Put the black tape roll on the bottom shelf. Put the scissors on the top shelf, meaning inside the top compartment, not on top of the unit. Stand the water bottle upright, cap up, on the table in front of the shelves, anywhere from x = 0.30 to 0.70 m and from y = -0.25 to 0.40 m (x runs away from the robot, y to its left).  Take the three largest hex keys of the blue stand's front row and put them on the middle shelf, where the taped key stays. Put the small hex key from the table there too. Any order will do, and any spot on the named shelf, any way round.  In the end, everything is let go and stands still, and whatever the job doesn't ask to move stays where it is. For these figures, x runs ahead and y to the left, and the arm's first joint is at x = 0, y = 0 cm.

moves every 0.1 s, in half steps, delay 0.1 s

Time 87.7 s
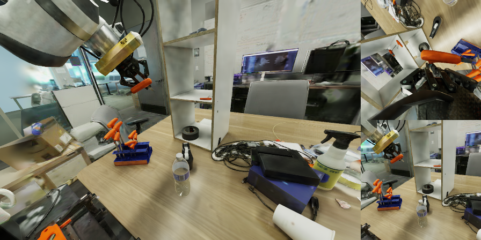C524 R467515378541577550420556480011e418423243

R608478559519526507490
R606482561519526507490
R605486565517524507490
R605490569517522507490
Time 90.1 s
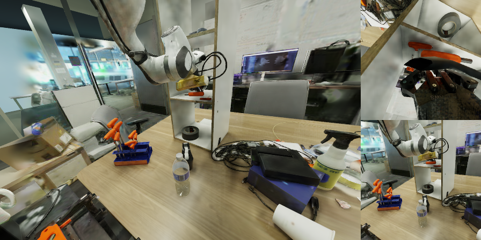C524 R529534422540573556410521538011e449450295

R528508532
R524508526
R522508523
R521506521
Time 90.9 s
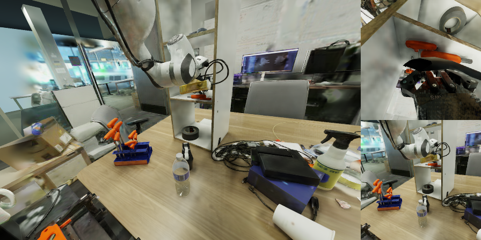C524 R532539426540573556410520539011e452456299

R513500511
R513500511
R513500509
R513500509
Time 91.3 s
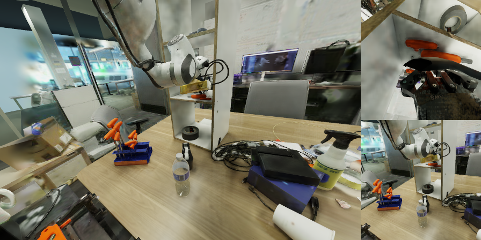C524 R533539427540572556410519539011e453456300

R511500507
R508500505
R504500504
hold
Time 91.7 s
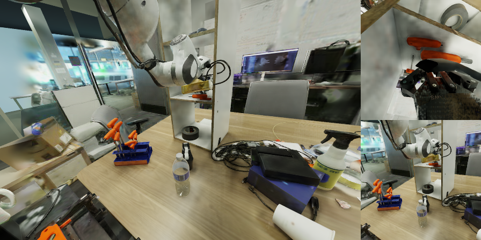C524 R534539428539572557409518538011e454457300

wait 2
R496500498
R496500498
R496500498
R496500498
R496500498
R496500498
R496500498500500502520
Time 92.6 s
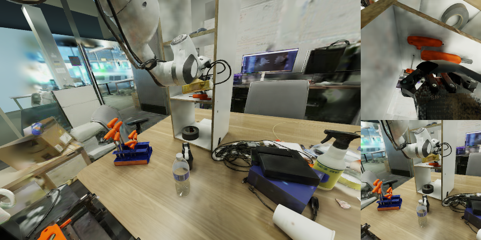C524 R534539428539573557409519538011e454458300

R496500496500500502520
R496500496500500502519
R498500494500500500511
R493486480
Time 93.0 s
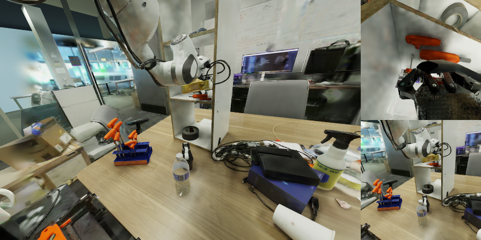C524 R534539429538572557409518538029e454458300

R486470469
R473452452
R460438439498498498500
R441438430494492496500
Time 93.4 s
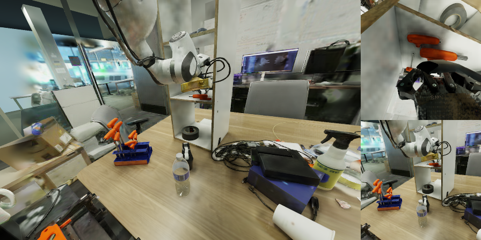C524 R533535427538572557409518538030e453455298

R427442427492486495500
R415454426487480491500
R409464424485476489500
R407472424485474487500
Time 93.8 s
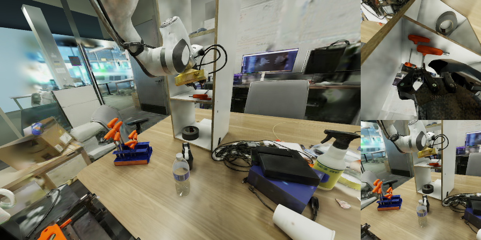C524 R524527421536573558407522531030e448445291

R407476424483472485500
R409482426481472483500
R409486428481472481500
R409494430479472479500
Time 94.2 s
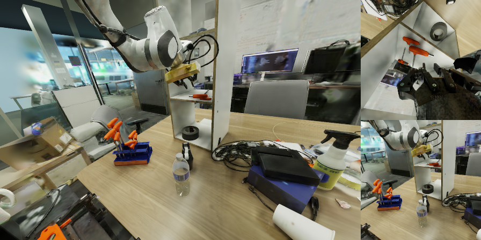C524 R510524415532575558406529515030e442438283

R409500430478472477500
R411506434476474478500
R409508436476474478500
R412508440476474476500
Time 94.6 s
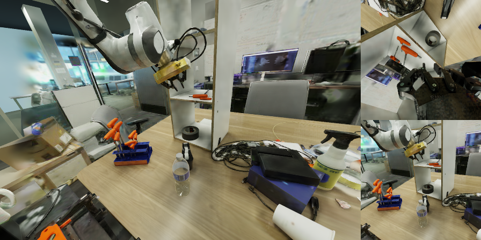C524 R496525409531578555408539497030e435432277

R416508442478476475500
R418510441478478475500
R418510443478480477500
R418510445478480477500
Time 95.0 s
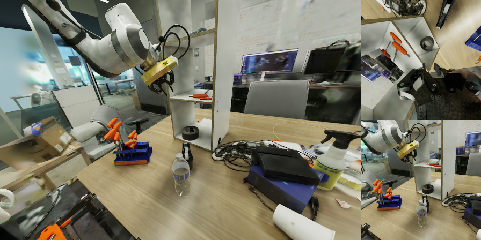C524 R482528403532580550415548478030e430429273

R420510449480480477500
R420510449480478477500
R423512451480478477500
R421514453480480475500
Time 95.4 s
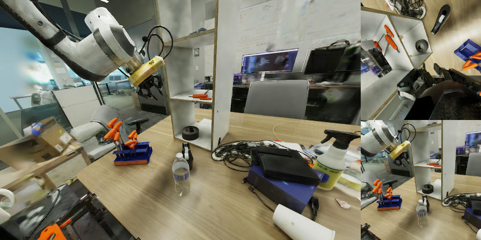C524 R469532398535583545425553460030e425427270

R419514455482480475500
R419514457482478475500
R419514457482478477500
R421514459482478475500
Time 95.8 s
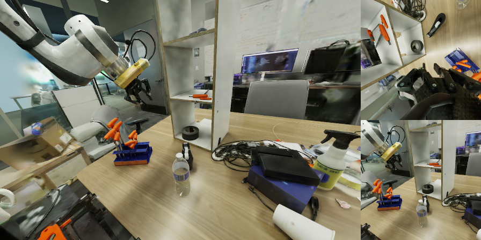C524 R456536392538584539438555444030e421426267

R421514461482478475500
R423514463482478475500
R423514465482478475500
R424514467484476475500
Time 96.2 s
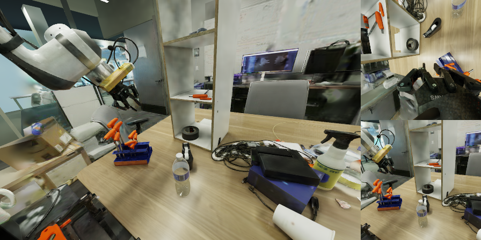C524 R443541387543584534452553430030e417426266

R424514469484474475500
R426514469482474473500
R426516471482474473500
R426518475482472473500
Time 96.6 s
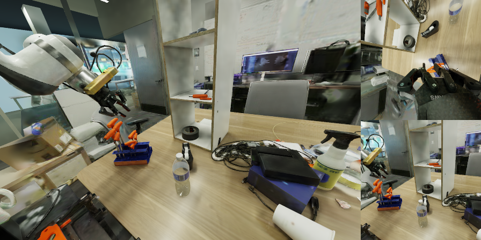C524 R430545382548582531468549419030e414426266

R424524479480472475500
R425528481480470475500
R423532485480470475500
R423534489480470475500
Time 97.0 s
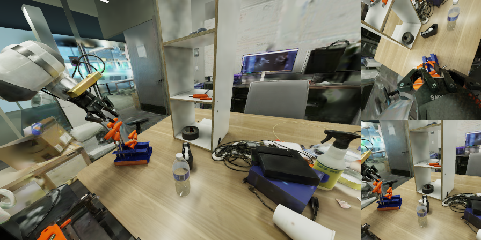C524 R417549376554579528486542410030e412426268

R421534491480470475500
R422536497480468473500
R420538503478468473500
R422544507478466473500
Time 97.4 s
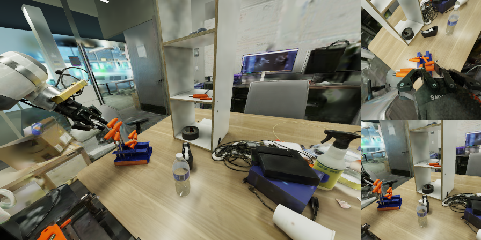C524 R406555370560575527506530405030e409428273

R425550511478466473500
R447538518487476481500
R466544524487476481500
R482546531489476481500
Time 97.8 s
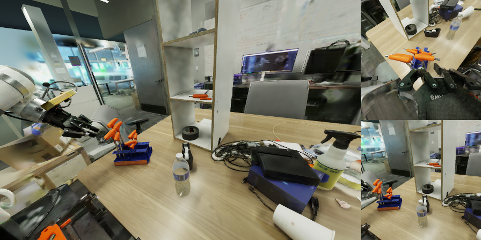C524 R396562367565571527523515404030e407432282

R490544533491476483500
R496542532493480486500
R500536534495484488500
R504528534497486490500
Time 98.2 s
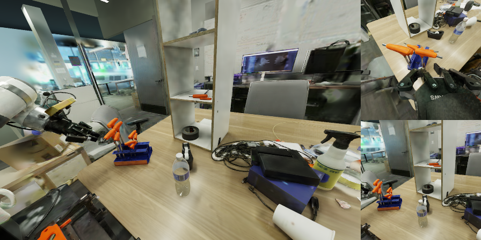C524 R396568367568567529535505406030e406436289

R504522534499488492500
R502520534502490494500
R502518532502490494500
R502516532504490494500
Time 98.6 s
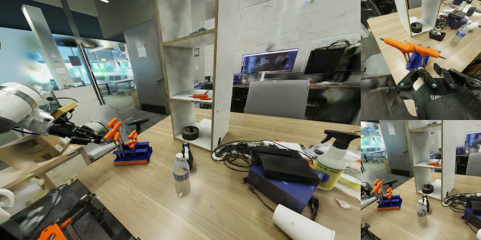C524 R397572369569566530540500408030e406438292

R502516530504490494500
R500512528504494496500
R498508528504496498500
R496502528506496498500
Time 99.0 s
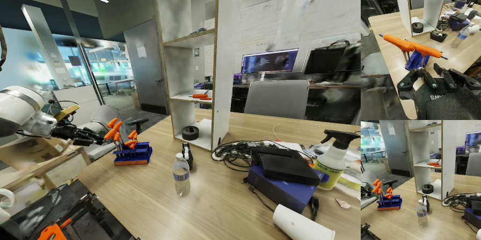C524 R398574369570565531542498409030e406440294

R496500528506496500500
R496500526508496499500
R496500524508498499500
R495502520506498500500
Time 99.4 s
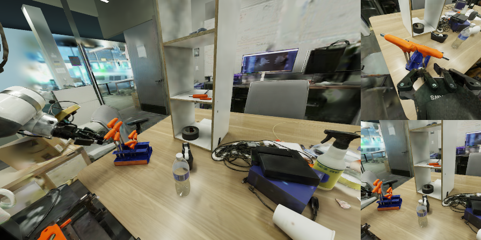C524 R398574370570564532543498410030e406440295

R495504512
R496504506
R498504502
hold
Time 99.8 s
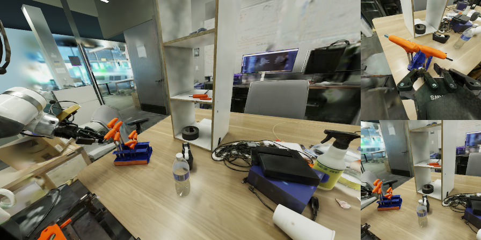C524 R397574373570563534544499410030e405441296

hold
hold
hold
R519516511e507508512
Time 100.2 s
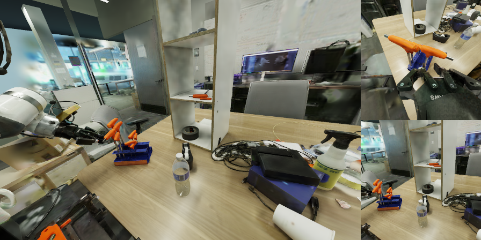C524 R397574373570563534544500410030e405441296

R556550532e519528537
R575568541e525538548
R560562532e523534543
R533544518496502504500
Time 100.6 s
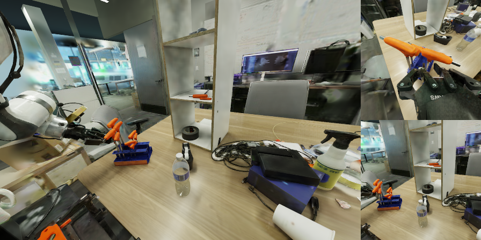C524 R405579377571561535544500410030e406443299

R507522508
R492508505
R492502503
R494502500
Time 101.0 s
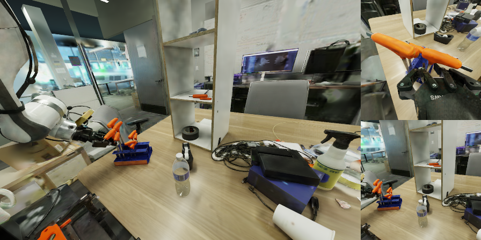C524 R408583378571562534544499410030e408446302

R496502498
hold
hold
hold
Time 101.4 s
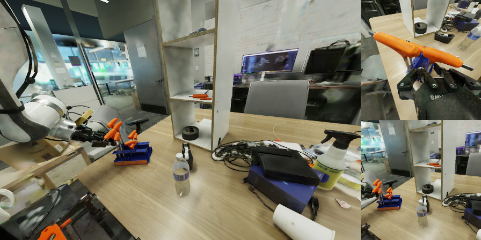C524 R407583378570563534544500410030e408446302

hold
hold
hold
hold
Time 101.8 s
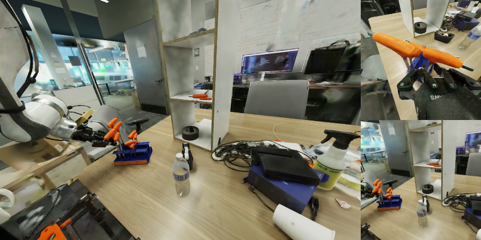C524 R407583378570563534543500410030e408446302

hold
hold
R500500498500500500470
R500500498500500500470
R500498498500500500473
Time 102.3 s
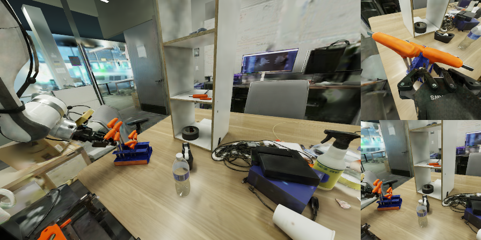C524 R407583378570563534544500410023e408446302

R500498498500500500482
R500498500500500500491
R500498498500500500492
R500498498500500500492
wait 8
R500476498
R500454498
R502434498
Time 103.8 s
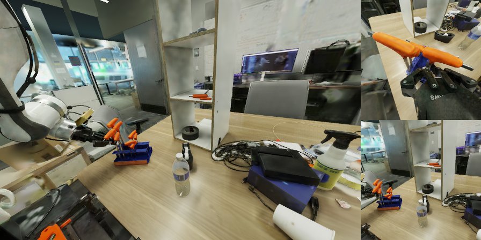C524 R407583378570563534544500410009e408445301

R502418498
R502410498
R504408498
R504410498
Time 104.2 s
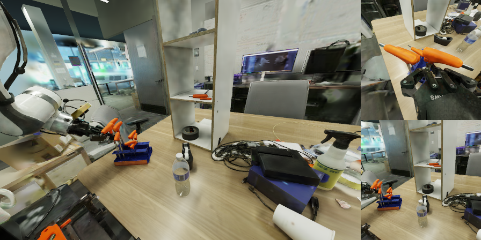C524 R407574378570563534544500410008e409441296

R504412498
R504412496
R502414496
R495412486499506508492
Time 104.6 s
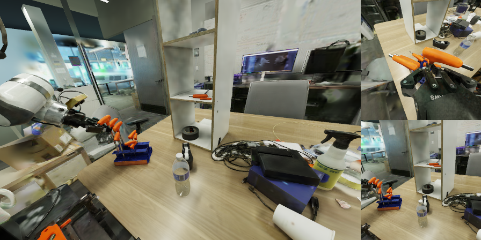C524 R407562378570563534544500410008e409435288

R486412477497512514492
R471420460496520524492
R460426449494526532492
R470432448501530538492
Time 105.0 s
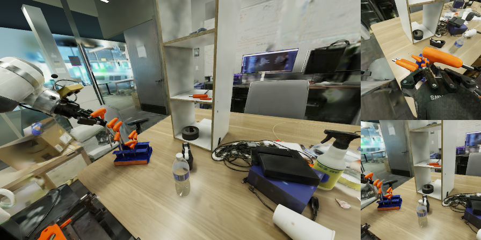C524 R404552375567569528537501407008e408430278

R485432453505532538492
R522432472514532533492
R551430488522532527492
R574434503525528520492
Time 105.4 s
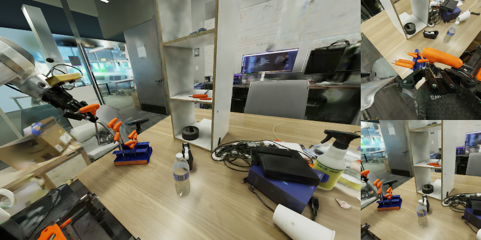C524 R402544368557580520521509403008e408426266

R583438510527528516492
R583442514529526512492
R579446519529526510492
R578448521531524508492
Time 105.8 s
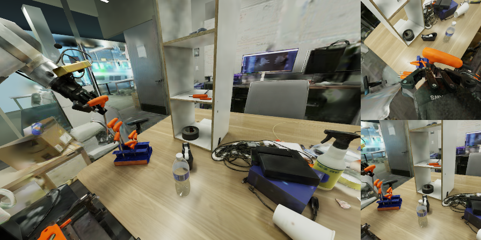C524 R415536370555581522507522403008e408424256

R580446527530522506492
R582446530532522504492
R584446532532520502492
R585448534532520500492
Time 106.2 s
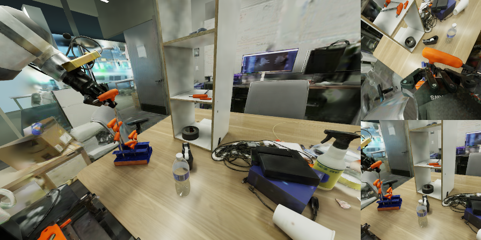C524 R427530373555579527495535407008e409424251

R585448534532520500492
R585448536530520500492
R587448538530520500492
R587448540532520500492
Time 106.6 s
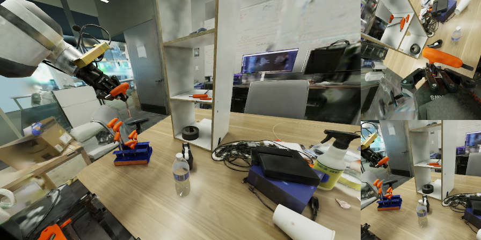C524 R440525376558575532487548413008e409424250

R589446544532520500492
R590446550532520500492
R590446554532520500492
R590450558532520500492
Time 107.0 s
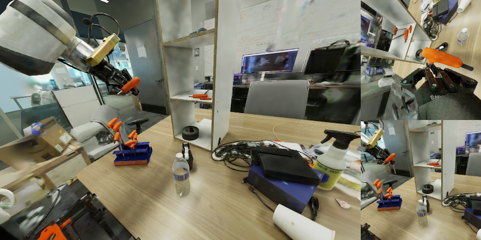C524 R453520380561570537479559422008e410424250

R592456562532522502492
R593462566530522504492
R595466570530522504492
R595468574530524506492
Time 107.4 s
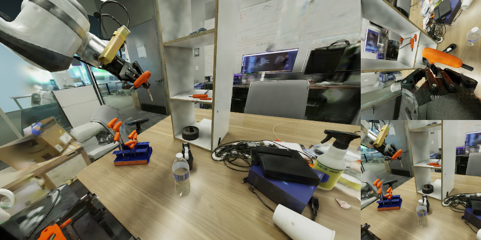C524 R465514384565565540472569434008e412424253

R597472576532524506492
R598476580533524508492
R600480581533524508492
R600484583533526510492
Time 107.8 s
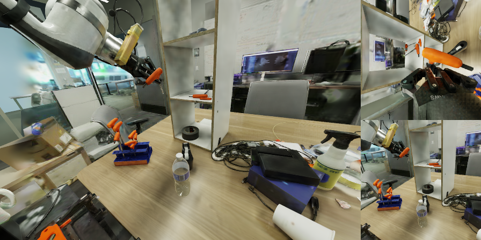C524 R478511390568561541463577448008e417424259

R600488585533526510492
R598494588533526512492
R598498592533526512492
R597506594533528514492
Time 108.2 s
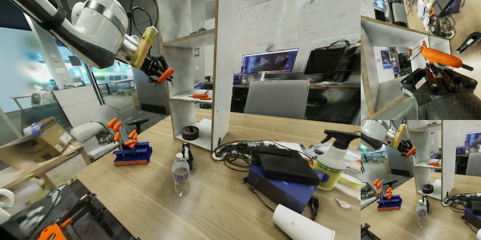C524 R490510397570559541453581465008e423426267

R595512596533528516492
R591520598533528518492
R589528600533528520492
R583536601532528522492
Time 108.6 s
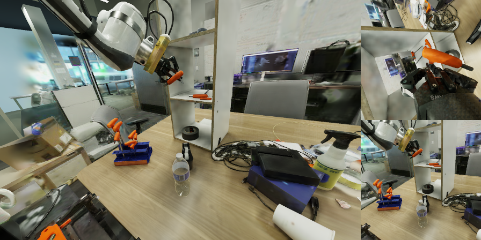C524 R501512406571559540442580485008e430431276

R579544601530526524492
R573550601530526526492
R571552601530528526492
R571554601530528526492
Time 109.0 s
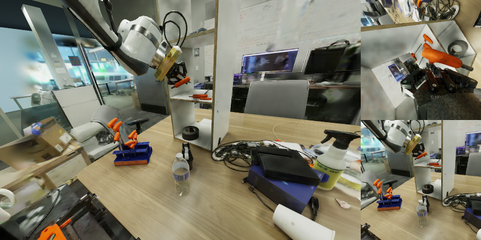C524 R510518416568562539432573503008e438438286

R571556601530528526492
R571556599530528526492
R569554596530526526492
R555542578523520518492
